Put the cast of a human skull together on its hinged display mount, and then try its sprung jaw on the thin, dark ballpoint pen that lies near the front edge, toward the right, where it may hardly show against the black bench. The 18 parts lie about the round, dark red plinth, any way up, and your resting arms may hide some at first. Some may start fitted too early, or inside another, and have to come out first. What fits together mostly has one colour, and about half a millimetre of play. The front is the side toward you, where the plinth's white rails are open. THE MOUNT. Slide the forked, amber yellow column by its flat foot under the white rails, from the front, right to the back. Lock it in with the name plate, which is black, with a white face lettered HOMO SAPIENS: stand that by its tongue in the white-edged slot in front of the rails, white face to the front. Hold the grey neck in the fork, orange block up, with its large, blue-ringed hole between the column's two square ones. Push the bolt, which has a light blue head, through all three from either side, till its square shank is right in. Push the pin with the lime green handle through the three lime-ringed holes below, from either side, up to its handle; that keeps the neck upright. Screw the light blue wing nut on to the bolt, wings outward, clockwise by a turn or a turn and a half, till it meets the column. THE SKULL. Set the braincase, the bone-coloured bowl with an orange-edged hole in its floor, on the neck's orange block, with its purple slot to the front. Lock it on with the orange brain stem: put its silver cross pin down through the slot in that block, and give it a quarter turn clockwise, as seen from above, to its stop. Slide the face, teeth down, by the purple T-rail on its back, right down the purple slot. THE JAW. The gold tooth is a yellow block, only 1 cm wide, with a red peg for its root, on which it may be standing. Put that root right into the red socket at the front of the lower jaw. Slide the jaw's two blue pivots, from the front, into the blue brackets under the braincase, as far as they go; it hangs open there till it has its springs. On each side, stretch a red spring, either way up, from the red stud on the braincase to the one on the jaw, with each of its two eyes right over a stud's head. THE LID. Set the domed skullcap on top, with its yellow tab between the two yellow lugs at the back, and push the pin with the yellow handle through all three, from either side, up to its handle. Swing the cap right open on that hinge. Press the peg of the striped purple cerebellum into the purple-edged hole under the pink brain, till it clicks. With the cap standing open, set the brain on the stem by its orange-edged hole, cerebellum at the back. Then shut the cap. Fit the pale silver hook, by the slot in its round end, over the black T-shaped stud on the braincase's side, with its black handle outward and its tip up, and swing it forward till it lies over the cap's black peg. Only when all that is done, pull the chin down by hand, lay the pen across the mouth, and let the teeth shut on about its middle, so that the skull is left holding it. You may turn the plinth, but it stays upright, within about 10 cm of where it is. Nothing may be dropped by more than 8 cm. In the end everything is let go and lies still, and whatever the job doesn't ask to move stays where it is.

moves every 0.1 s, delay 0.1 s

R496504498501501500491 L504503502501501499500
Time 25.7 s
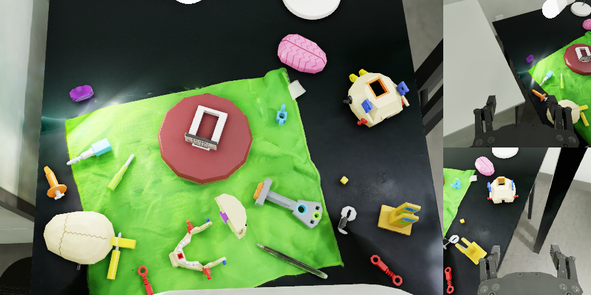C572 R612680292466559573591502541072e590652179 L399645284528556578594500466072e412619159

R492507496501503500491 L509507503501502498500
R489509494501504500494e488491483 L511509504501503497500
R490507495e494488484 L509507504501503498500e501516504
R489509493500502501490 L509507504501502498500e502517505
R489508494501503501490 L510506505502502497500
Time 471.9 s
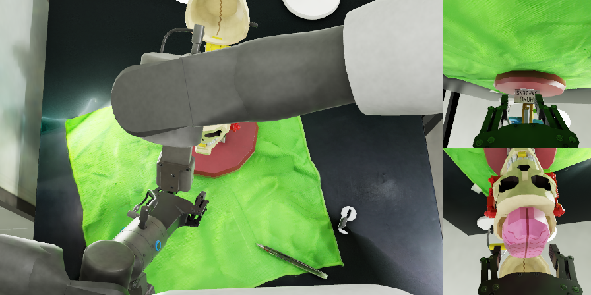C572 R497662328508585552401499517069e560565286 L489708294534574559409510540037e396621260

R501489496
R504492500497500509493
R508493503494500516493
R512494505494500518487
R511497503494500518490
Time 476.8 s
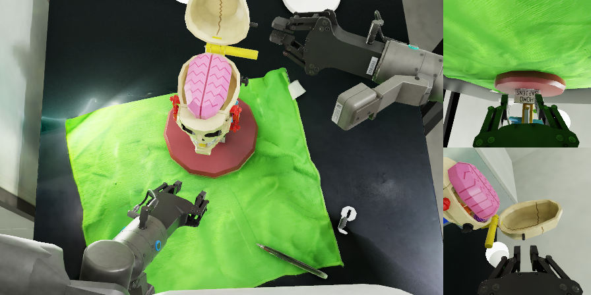C572 R518654339409511539507409542014e625608261 L489708294534574559409510540037e396621260

R491501502
R492502504
R492502504
R492502503
R492502503
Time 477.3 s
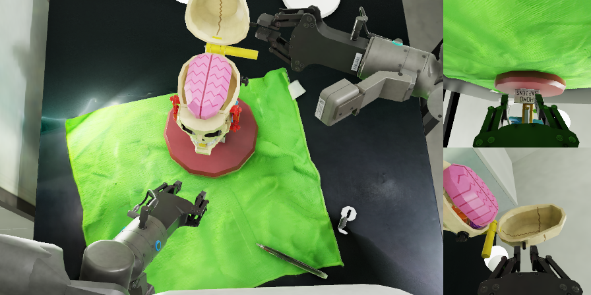C572 R513654341409511539507409541014e623609265 L489708294534574559409510540037e396621260

R495501502
hold
R501501501500500500486
R501501500500500500486
R500501500500500500494
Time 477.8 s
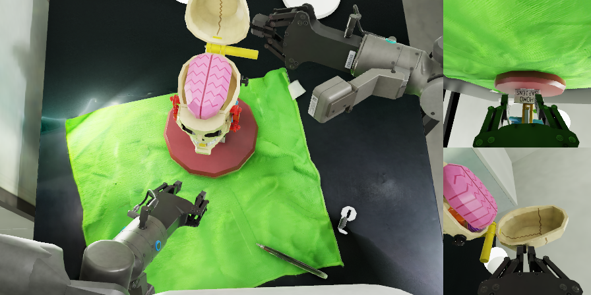C572 R511654342409511539507409541007e622609266 L489708294534574559409510540037e396621260

hold
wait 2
R500499496508500499497
R499498492516500498497
R499499490518500498497
R500500490518500498497e504510492
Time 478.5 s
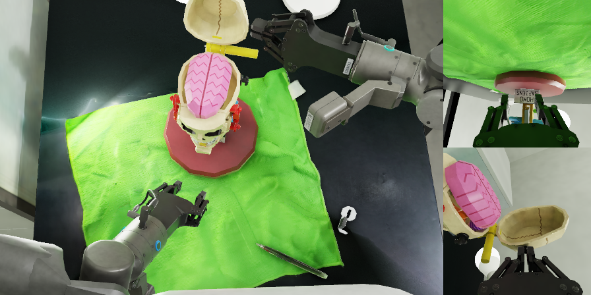C572 R511654340409507540504404527005e623610265 L489708294534574559409510540037e396621260

R500500490518500498497e504511492
R500500490518501498497
R500501490518501498497
R500502490518500498497
R500503491518500498497
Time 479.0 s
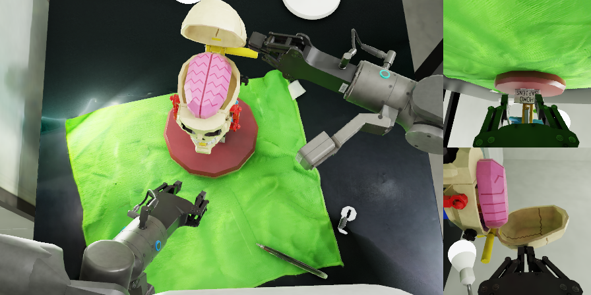C572 R510654335409498541499400492005e623614263 L489708294534574559409510540037e396621260

R499504491518500497497
R499505491518500497497
R499505492518500498497
R499506492518500498497e498512499
R499506493518500498497e497513498
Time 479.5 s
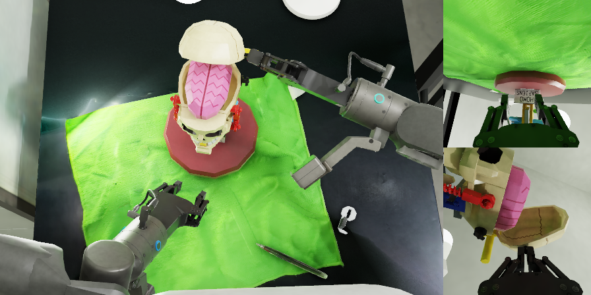C572 R509656330408489539493409459005e623617263 L489708294534574559409510540037e396621260

R500507494519501498497
R500507494519501497497
R500508494518500497497
R499508495518500498497
R499509496518500498497
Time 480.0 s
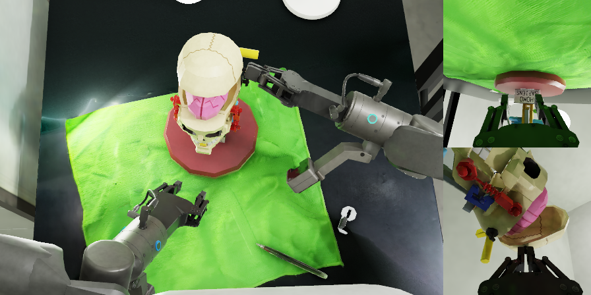C572 R509659326408482534488429430005e620622264 L489708294534574559409510540037e396621260

R500509496518500497497
R500510497519501497497
R500510497519501498497
R500509498515500498497
R500507500512500498497
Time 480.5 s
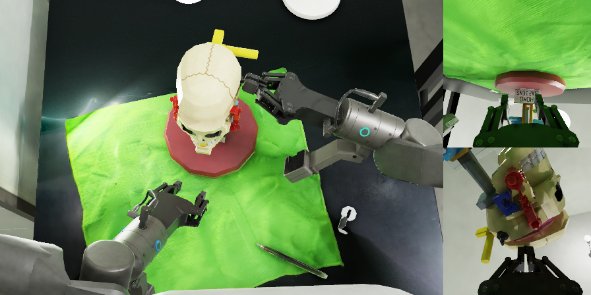C572 R508663324407477527485455412005e617626266 L489708294534574559409510540037e396621260

R500507500512500498497e496509499
R500507500512501498497e496510498
R501504501506501499497
hold
R501500501500500500514
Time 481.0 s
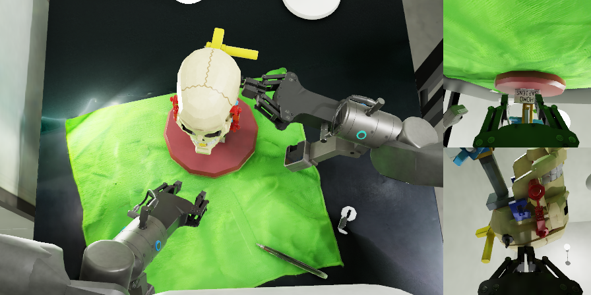C572 R508666323406475523484474405005e615630266 L489708294534574559409510540037e396621260

R501500501500500500509
R500500501500500500507
hold
hold
hold
